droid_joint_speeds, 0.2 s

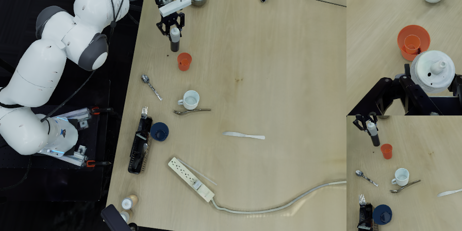R joints 44 57 16 -65 -44 98 -50, 515 480 168, 27 -51 -82, -88 -48 1, 48. Camera 513 -163 1166, 0 24 -97, 100 1 0

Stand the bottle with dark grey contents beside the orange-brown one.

[-0.16, -0.32, 0.00, -0.30, 0.06, -0.02, -0.02, 0.90]
